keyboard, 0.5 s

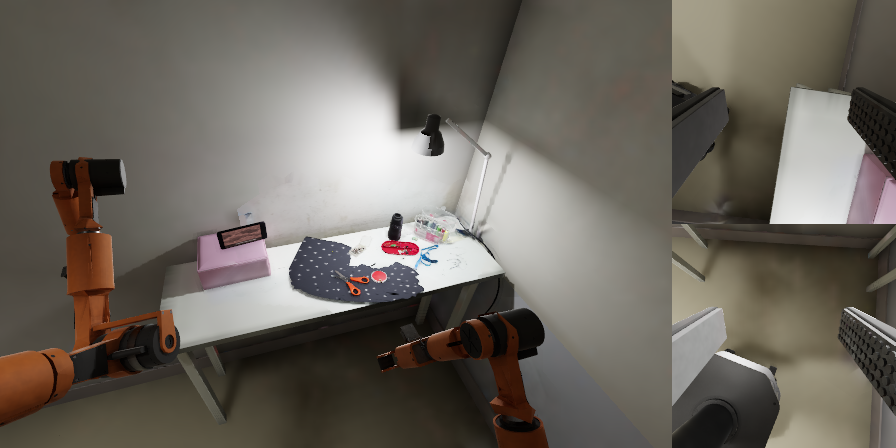R 150 692 362, -14 91 40, 94 0 33, 72. L -513 610 443, -17 98 -7, -41 0 91, 72. Base. Camera 880, 1 64 77, 100 -1 0

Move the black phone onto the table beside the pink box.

B 25 -6 -0.1
